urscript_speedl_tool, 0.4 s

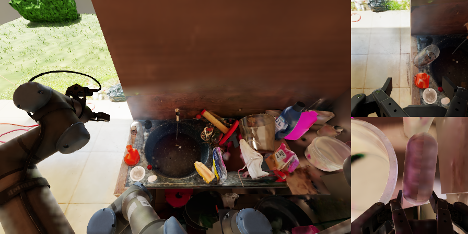R 1099 816 365, -1 89 46, 100 0 2, 49. L -360 491 411, -2 87 48, 100 2 0, 88. Camera 911, -1 75 66, 100 1 0

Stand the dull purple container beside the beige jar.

speedl(in_tool([0.115, 0.012, -0.149, -0.23, 0.12, -0.22]), a=5) # right
rq_move(228) # right
speedl(in_tool([0.000, 0.000, 0.000, 0.00, 0.00, 0.00]), a=5) # left
rq_move(0) # left
